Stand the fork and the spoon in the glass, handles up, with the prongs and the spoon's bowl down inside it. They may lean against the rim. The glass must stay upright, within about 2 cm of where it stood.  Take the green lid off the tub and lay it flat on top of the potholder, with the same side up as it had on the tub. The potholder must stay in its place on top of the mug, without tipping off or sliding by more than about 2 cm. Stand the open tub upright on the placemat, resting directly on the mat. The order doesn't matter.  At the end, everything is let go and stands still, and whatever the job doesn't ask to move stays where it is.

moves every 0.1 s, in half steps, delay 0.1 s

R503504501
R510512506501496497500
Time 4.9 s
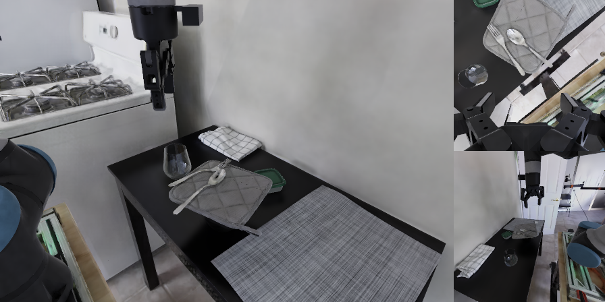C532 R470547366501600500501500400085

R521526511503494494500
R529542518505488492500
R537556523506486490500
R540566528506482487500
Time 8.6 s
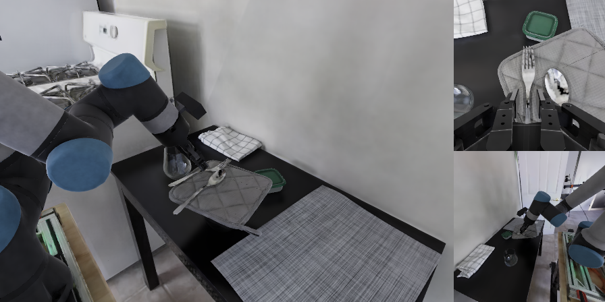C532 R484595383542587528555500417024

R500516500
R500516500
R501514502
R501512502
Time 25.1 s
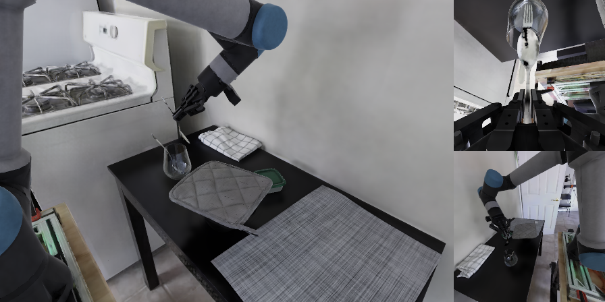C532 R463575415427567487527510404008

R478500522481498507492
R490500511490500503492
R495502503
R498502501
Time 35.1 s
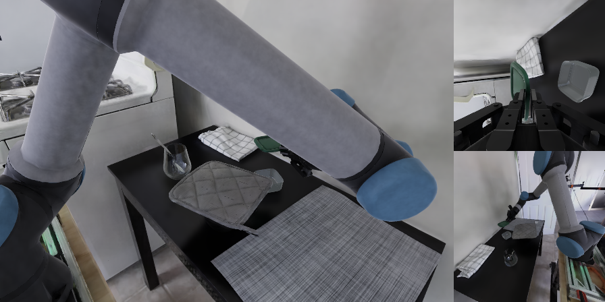C532 R539589397460542581518591462007

R501420502
R501450502
R501476502
R501494502
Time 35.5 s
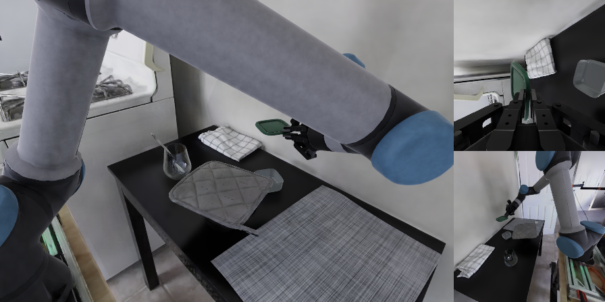C532 R539578397460542581518591462007

R501494502
R501494502
R501494502
R501496502
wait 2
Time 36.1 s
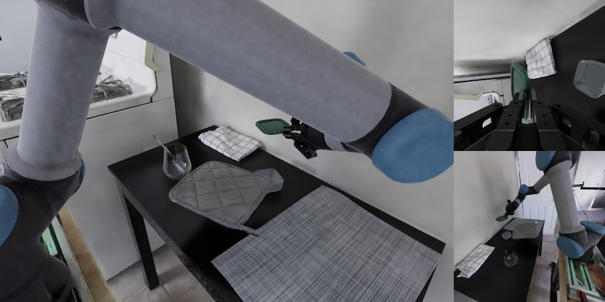C532 R540577397460543581519591462007

hold
R488508484498496501493
R453530444496484500493
R406550393495470499493
R366558356497458499493
R351548346503452501493
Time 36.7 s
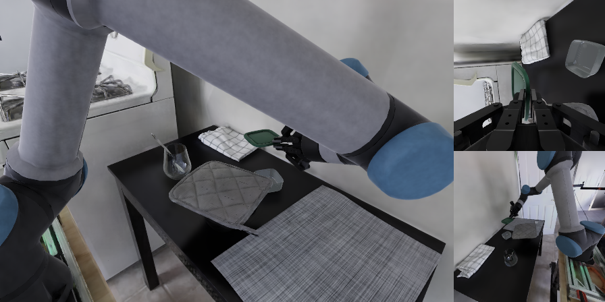C532 R529583385451544575524590462007

R362532365508456505493
R401516407508470505493
R451506457505486504493
R486502488
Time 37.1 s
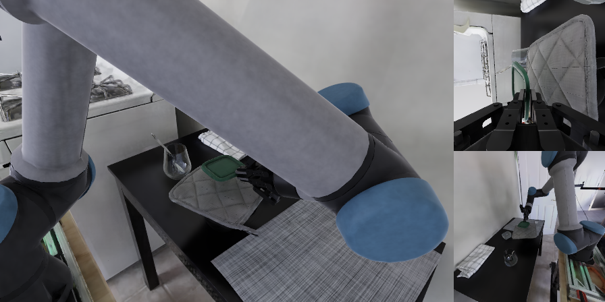C532 R508588364434541562530591472007

R498500497
R498502497
R498502497
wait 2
R500512500496500498493
R500522500494500494493
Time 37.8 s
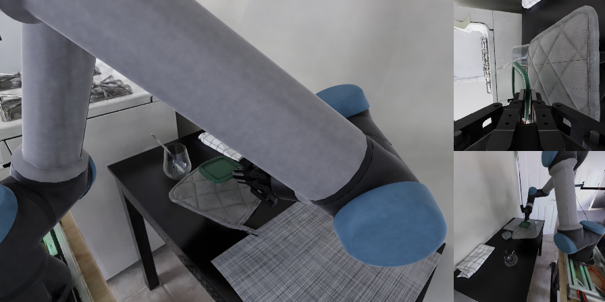C532 R507588363433541562530591472007

R498530501492500491493
R498530501492500491493
R498528504494500494493
R499524503495500496493
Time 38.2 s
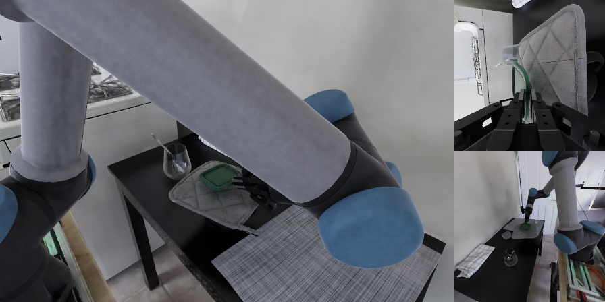C532 R507593363435547560534588468007

R498520504
R499518503
R498512504
R499508503
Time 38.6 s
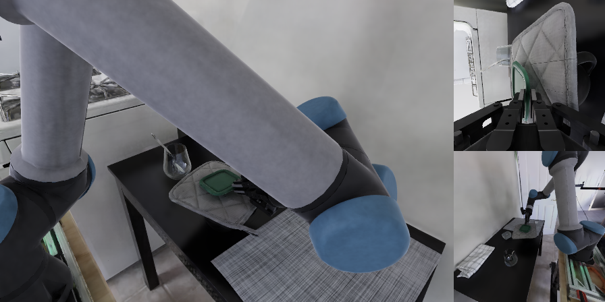C532 R507596363436548560536587467007

R497504502500500500514
R498500501500500500507
R503498498500500500507
R510498494
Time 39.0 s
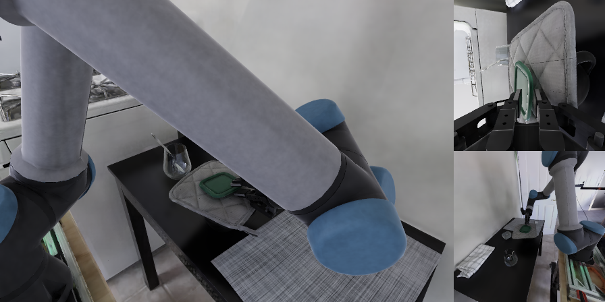C532 R506597363436548560536588467016

R518492487
R520486483
R523464480490500492514
R521448481483500482514
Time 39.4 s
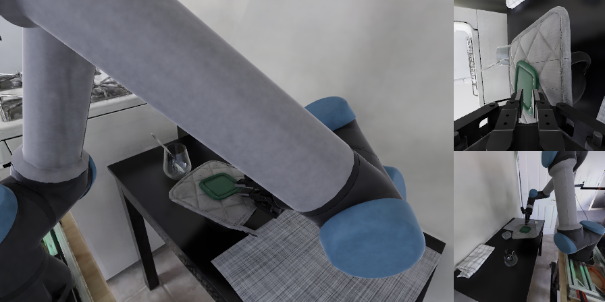C532 R509595361436549559536587467014

R526426520472506477515
R529418562470514476500
R533412595466518478500
R533412595466520478500
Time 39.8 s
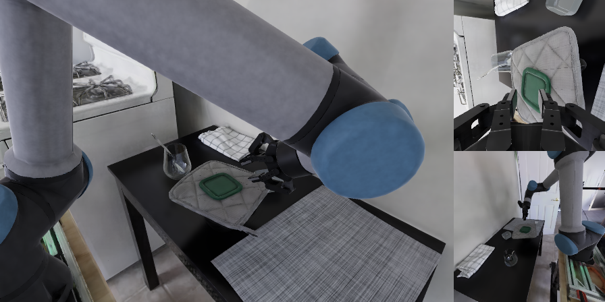C532 R513583366446566553544575451030

R530418587466518478500
R527426577466520478500
R516454546477512485500
R506478522491506493500
